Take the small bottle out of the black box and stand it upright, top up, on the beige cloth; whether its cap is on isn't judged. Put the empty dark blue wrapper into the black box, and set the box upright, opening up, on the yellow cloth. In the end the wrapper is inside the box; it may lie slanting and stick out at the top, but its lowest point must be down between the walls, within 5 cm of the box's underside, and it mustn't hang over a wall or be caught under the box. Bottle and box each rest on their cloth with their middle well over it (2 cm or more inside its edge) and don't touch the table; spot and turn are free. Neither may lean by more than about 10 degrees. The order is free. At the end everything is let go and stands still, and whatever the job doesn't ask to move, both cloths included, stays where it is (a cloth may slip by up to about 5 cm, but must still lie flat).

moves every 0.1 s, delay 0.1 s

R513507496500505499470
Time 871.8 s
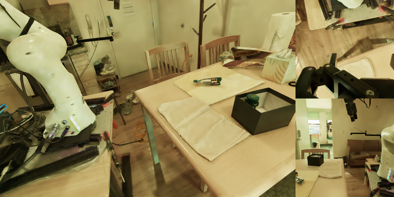C532 R467497406478593472500529596088e375442380

R526514492501509497470
R549527484501517495473
R566537478502523494483
R577544473501527493492
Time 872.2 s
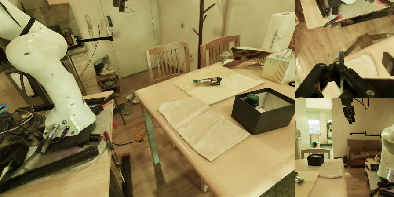C532 R474501405479594475509528596062e379440382

R582547471501528493500
R583546471501529493500
R584544473501529493500
R585540473500529493500
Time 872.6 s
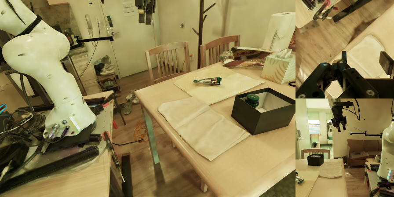C532 R497515397480597484537523590058e394437384

R586539474500529492500
R587540474500529492500
R588540474501529492500
R588541473500526493500
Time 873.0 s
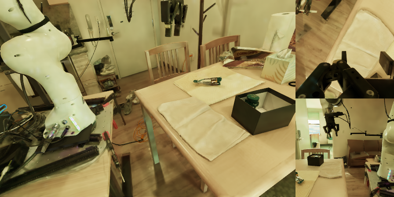C532 R520528390484598491563517576058e414437383

R589541472500524494500
R589542472500522495500
R590543472500522495500
R590544472500523494500
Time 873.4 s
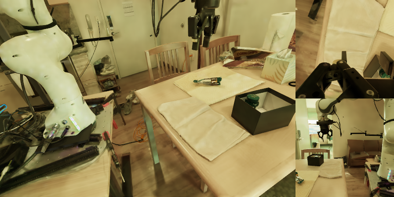C532 R543541383489599495580512559058e434443380

R591545472500525494500
R590546472501528492500
R590546473501531491500
R582543476501524493500
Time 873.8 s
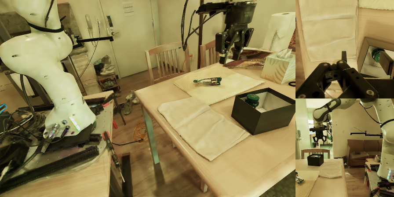C532 R567554375495600498593505537058e454454377

R574540480502517495500
R560532486502509497500
R550526489502506498500
R533515494502504499500
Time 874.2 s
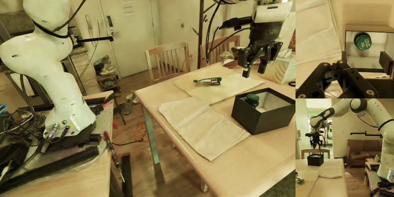C532 R585566369500600499598500522058e468468375

R520506497501503501500
R510499499
R504496500
R502495500
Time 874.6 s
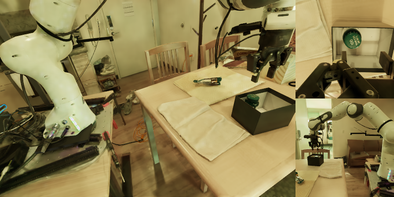C532 R592570368501600499598499520058e474476374

R500497501
hold
hold
hold
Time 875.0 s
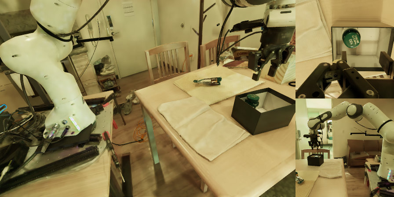C532 R592568368500600500598500519058e474477374

hold
hold
hold
hold
